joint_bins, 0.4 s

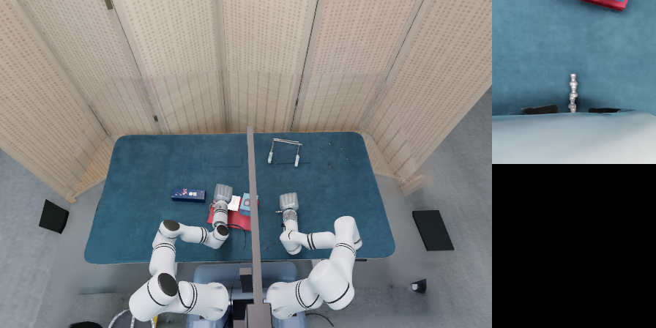R joints 44 -101 24 -97 -16 80 -84, 412 -205 32, 0 18 -98, 100 3 0, 34, tips -16 94 115, -35 127 136, -34 87 88, -48 86 75, -63 84 62. L joints -65 -114 -23 -70 13 68 55, 465 76 21, -4 -17 -99, 98 -21 0, 85, tips 12 82 130, 28 157 138, 35 91 91, 42 91 65, 60 93 55. Camera -105 12 1300, 52 -3 -85, -3 -100 1

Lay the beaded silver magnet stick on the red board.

128 128 128 128 128 128 128 79 128 128 128 128 128 128 128 128 128 128 128 128 128 128 128 127 135 125 115 123 134 134 219 128 128 128 128 128 128 128 128 128 128 128 128 128 128 128
